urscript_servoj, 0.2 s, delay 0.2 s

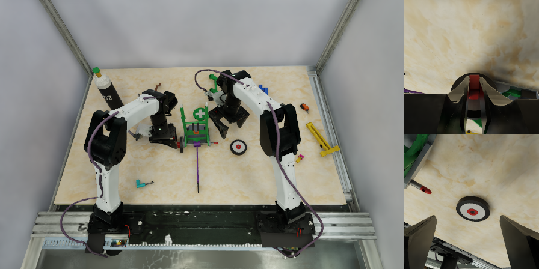R joints 25 127 110 -73 -10 -16, 356 -126 72, -8 17 -98, 63 -75 -18, 87. L joints -25 119 89 -72 7 -118, 305 109 39, -24 -2 -97, 97 6 -24, 14. Camera -158 -46 946, 49 4 -87, 1 -100 -4
servoj([0.4399, 2.2094, 1.9220, -1.2827, -0.1682, -0.2820]) # right
rq_move(2) # right
servoj([-0.4383, 2.0761, 1.5597, -1.2601, 0.1192, -2.0577]) # left
rq_move(215) # left

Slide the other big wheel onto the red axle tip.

servoj([0.4854, 2.3560, 2.0752, -1.5326, 0.0327, -0.0697]) # right
rq_move(1) # right
rq_move(255) # left
